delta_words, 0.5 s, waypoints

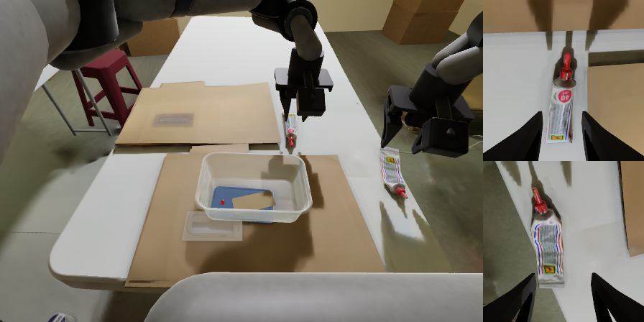R 284 284 312, 1 100 1, -96 1 29, 48. L 117 304 421, 1 100 0, -100 1 4, 34. Base. Camera 365, 1 73 69, 100 -1 0

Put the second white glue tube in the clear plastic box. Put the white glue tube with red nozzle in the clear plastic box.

R right 18 down 11 away 7 open 1 L right 0 tipaway 0 open 1 B500500500
